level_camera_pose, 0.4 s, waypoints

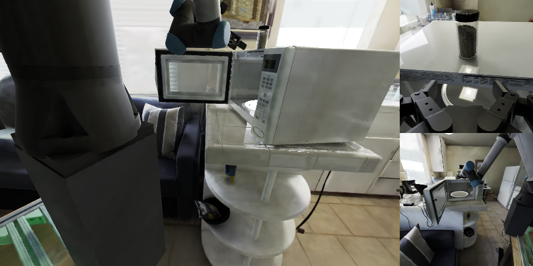R 165 -41 785, 88 42 23, 25 1 -97, 82. Camera 857, 2 43 90, 100 -4 0
R541490446588542523525501403082

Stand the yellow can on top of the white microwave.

R510526436577542549550508414083
